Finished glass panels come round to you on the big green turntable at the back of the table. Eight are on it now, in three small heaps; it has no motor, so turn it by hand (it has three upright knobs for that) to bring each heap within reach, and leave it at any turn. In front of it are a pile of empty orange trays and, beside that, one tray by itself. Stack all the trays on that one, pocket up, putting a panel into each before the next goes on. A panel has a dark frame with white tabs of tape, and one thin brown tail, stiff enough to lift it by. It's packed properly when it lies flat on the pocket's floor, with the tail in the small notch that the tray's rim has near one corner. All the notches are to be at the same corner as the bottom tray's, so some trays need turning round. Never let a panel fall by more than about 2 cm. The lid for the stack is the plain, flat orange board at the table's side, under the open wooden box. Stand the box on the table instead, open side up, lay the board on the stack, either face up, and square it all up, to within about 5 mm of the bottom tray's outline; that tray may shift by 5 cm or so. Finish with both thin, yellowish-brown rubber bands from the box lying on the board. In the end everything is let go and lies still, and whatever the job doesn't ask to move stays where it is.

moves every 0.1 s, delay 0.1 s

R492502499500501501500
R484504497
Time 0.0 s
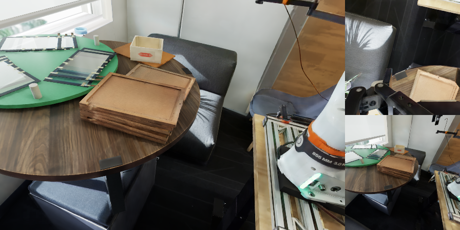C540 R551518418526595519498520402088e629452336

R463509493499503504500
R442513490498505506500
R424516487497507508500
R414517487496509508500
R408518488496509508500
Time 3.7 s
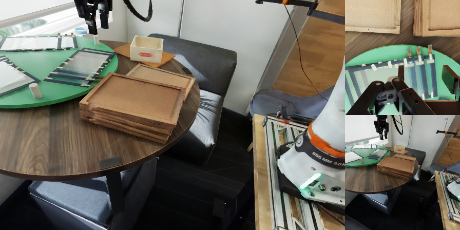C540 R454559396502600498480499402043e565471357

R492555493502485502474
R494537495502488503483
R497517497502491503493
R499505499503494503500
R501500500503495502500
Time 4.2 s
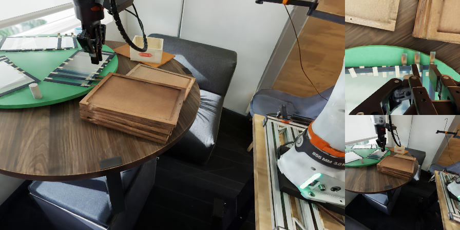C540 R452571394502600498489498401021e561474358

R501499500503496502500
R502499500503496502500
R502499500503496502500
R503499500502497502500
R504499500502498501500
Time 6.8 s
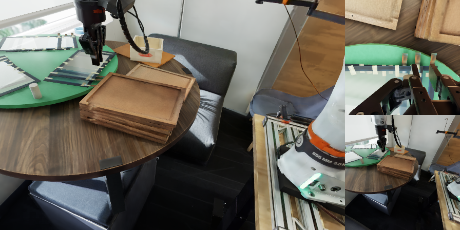C540 R452574394500600500492500400021e562474358

R501527498
R502525498
R503520497
R503514497
R503511497
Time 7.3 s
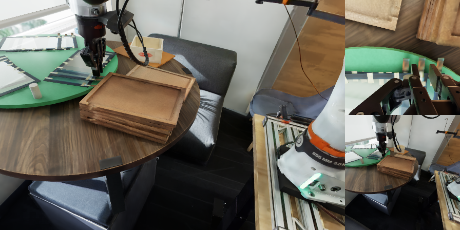C540 R451583394500600500493500400021e559476359

R503509498
R504508498
R504509498
R504510498
R504508498
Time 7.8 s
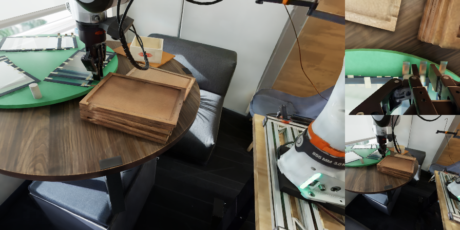C540 R451586394500600500493500400021e558477359

R504506498
R504503498
R504501498
R504500498
R504500498
R504500498
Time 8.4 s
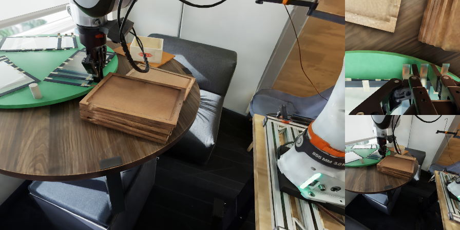C540 R452588394500600500493500400021e558478359

R503499498
R503498498
R502497499
R502496499
R502496500
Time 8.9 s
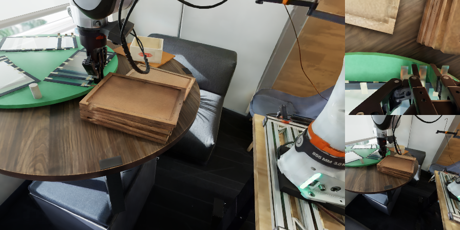C540 R452588393500600500492500400021e558478359

R502497500
R502499500
hold
hold
hold
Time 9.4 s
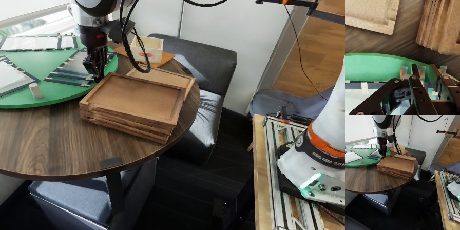C540 R453587393500600500492500400021e559477359

hold
hold
R499500501500500500478
R499500501500500500478
R499500500500500500480
R499500500500500500490
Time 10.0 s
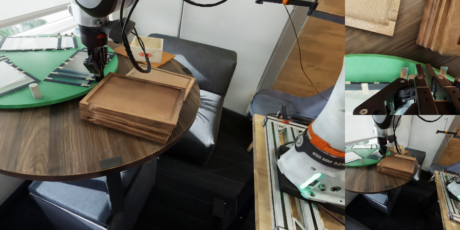C540 R453588393500600500492500400008e559477359

R499500500500500500492
R499500500500500500492
R499500500500500500492
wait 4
R499492501
R499485501
R499465501
R500448500
R506440500499507498492
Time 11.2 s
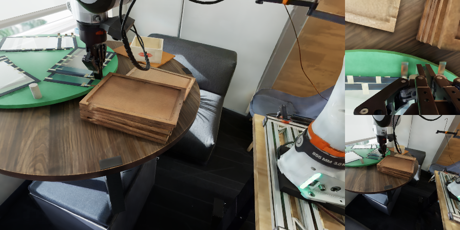C540 R451579394499600500491500400008e561475358

R511440501499515498492
R517457503499527498492
R521475503499535498492
R523491503498541498492
R526500501497544498492
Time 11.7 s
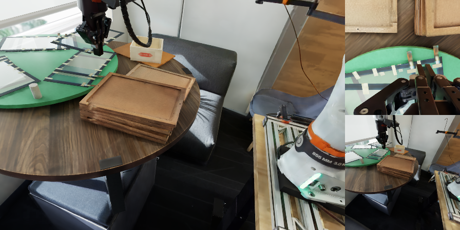C540 R454565397499600503460502408008e565470356

R528503500497545499492
R528501499496546500492
R527499498496546501492
R525498498497547502492
R524498498497547502492
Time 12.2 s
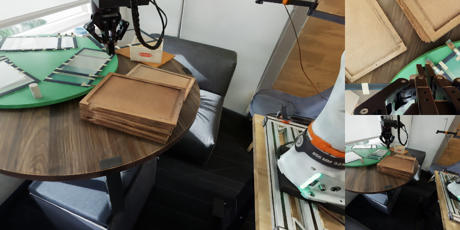C540 R464566401502600503413503451008e570467354

R524499497497547503492
R523500497497547503492
R523501498497546503492
R522506497497544502492
R521511497497542502492
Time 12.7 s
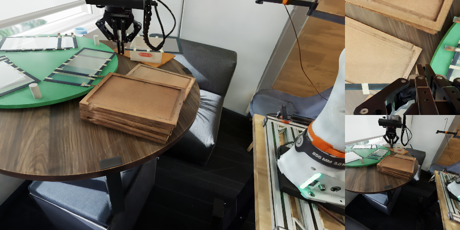C540 R472566404502600503400502508008e573464353

R516526495497531502492
R511538493497522502492
R506540492497512502492
R502537492497507502492
R499525493497503502492
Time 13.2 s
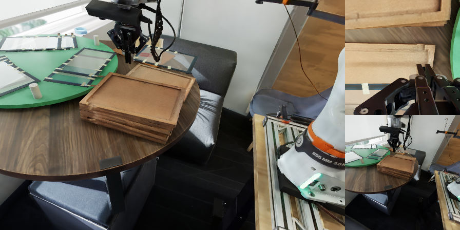C540 R476577404502600503405501530008e574463353

R497515494497502502492
R496507495497501502492
R496503495497501502492
R496503495497501501492
R497503495497501501492
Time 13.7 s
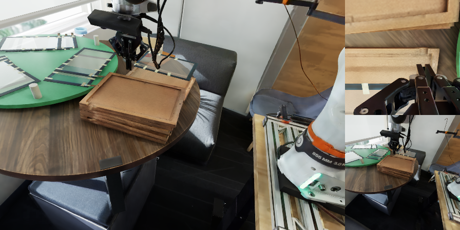C540 R476579403501600502405500531008e573464353

R497503496
R498503498
R499502499
hold
hold
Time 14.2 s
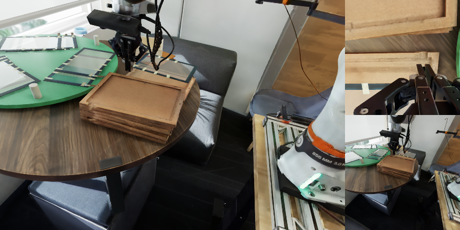C540 R475580402500600500405500532008e572464353

hold
hold
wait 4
R496507498
R493514495
R490521493
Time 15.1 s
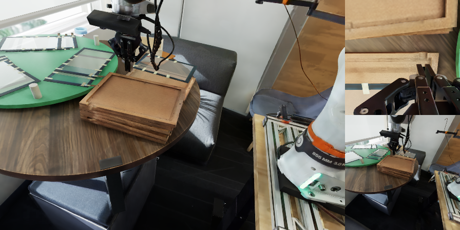C540 R475581402500600500405500532008e571465353

R489523491
R489521492
R490517493
R491513494
R493509495
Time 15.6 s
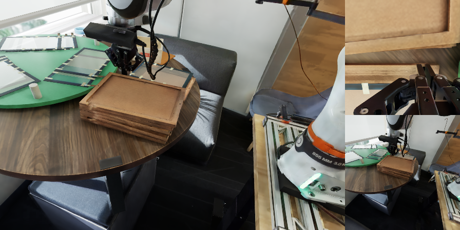C540 R472588400501600500405501530008e568468353

R495508496
R496508497
R496509497
R497509497
R497507497
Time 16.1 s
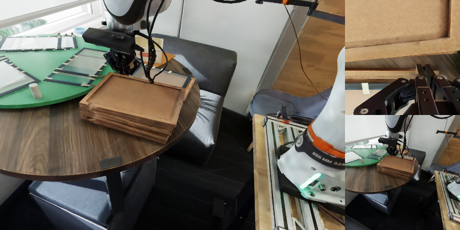C540 R471591400501600500405501530008e566469353

R497504497
R497502497
R498500497
R498500497
R498501496
R498501497
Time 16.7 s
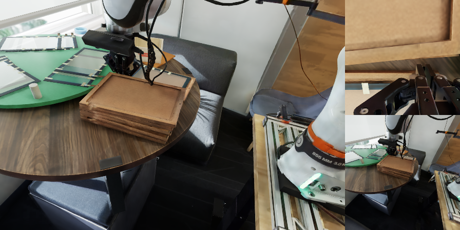C540 R471592399501600500405501531008e565469353

R499500498
hold
hold
hold
hold
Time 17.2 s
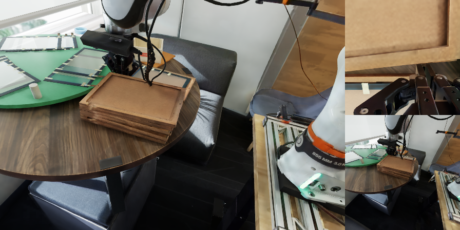C540 R470592399500600500405500532008e565469353

hold
R501500501500500500514
R501500501500500500514
R500500500500500500514
R500500500500500500506
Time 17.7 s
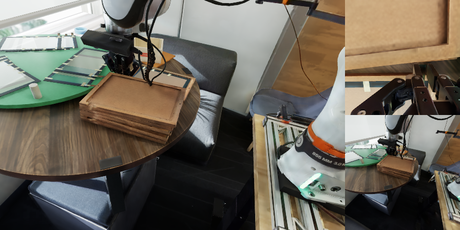C540 R471592399500600500405500532022e565469354

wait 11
R500493500
R500486500
R501469500
R503454499
R505441494500499498500
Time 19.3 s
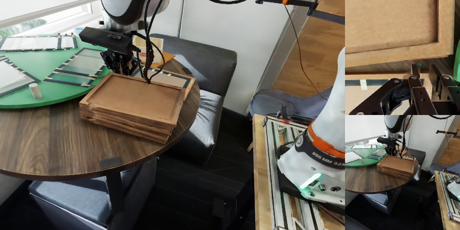C540 R468588399498600500405499532022e567468353

R507433489
R505439470500497497500
R501449452500495497500
R498460436500494497506
R496466430501493497506
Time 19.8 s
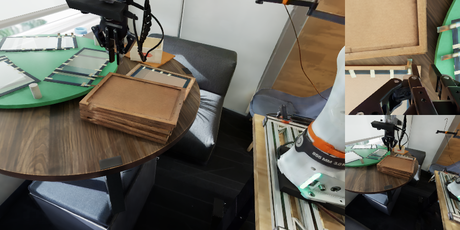C540 R465567389498600499404498529023e574463350

R496470432501494497508
R498471437501494497500
R501476453501495497500
R504481468501497497500
R507488485501498497500
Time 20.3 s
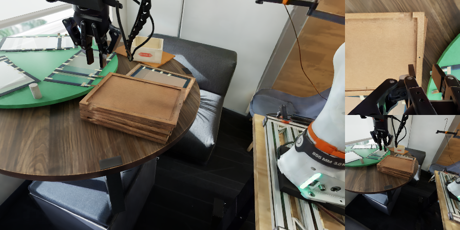C540 R461558365497600499402498521031e577461345

R509492496501499497500
R510495501502500497500
R510496501502500497500
R510496501501500497500
R510496500501499497500
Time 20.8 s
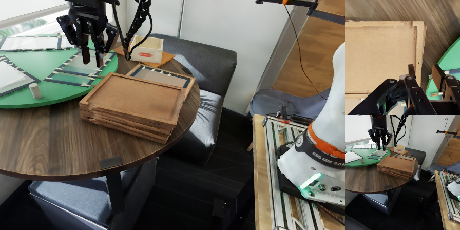C540 R461558364498600499402498521031e577460344

R509495500
R506496500
R503497500
R502500500
hold
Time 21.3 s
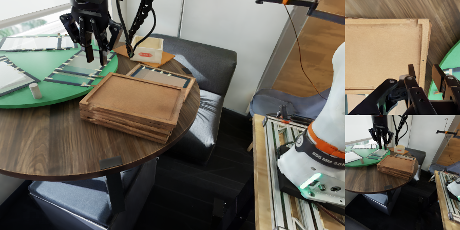C540 R463556364500600500402500520031e578460344

R500502500
R500502500
R500502500
R500502500
R500502500
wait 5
R497508502
R496514504
R492527509
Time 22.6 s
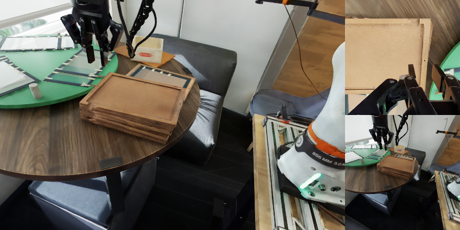C540 R464558364501600500402501521031e577460344

R489535512
R488532511
R488531510
R489526508
R489522507
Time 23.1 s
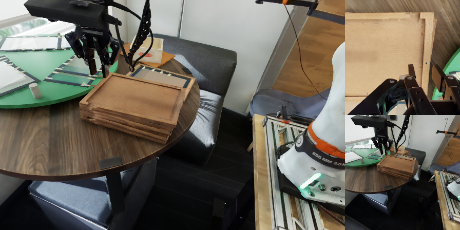C540 R462568368502600501402502521031e573463344

R490517506
R492514505
R492512503
R493511502
R493510501
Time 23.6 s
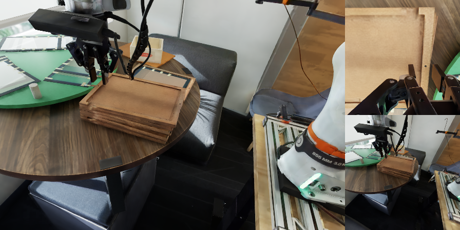C540 R461574369502600502402502521031e570465345

R494510501498500502500
R494511501498500502500
R494510501498500502500
R494508501498500503500
R494506501498500503500
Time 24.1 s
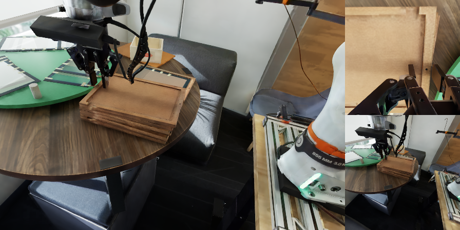C540 R461577369502600502402502521031e569465345

R495504500498500503500
R495502500498500502500
R495502500498500502500
R495502500498500502500
R495502500498500502500
R496502499
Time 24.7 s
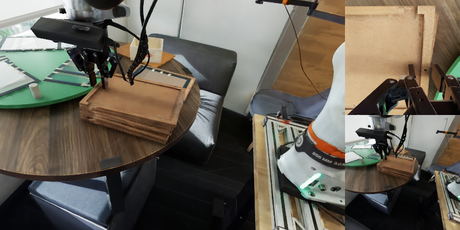C540 R460577369501600502402501521031e569466345

R498502499
R499501498
R499500498
hold
hold
